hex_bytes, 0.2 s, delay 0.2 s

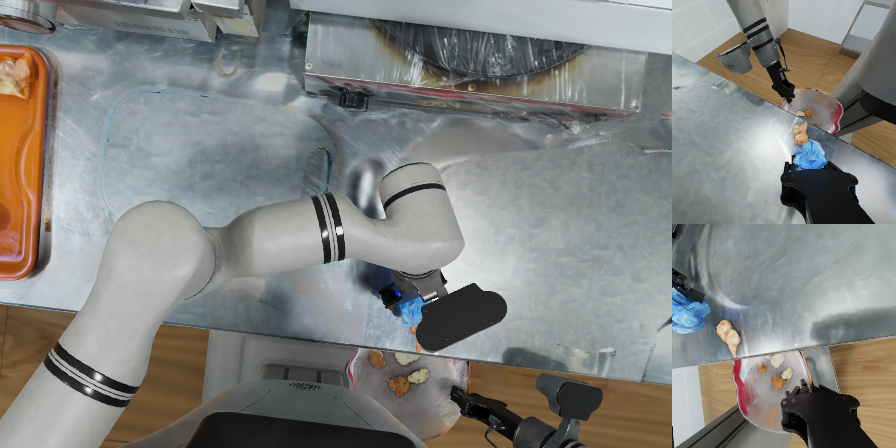R 234 870 -300, -47 87 15, 83 50 -26, 4. L 137 762 -123, 15 91 -38, -92 0 -39, 37. Camera 808, 4 100 -2, 100 -4 0

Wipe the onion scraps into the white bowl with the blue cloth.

7FD7F0803800800800FFF950805881819850804FFF
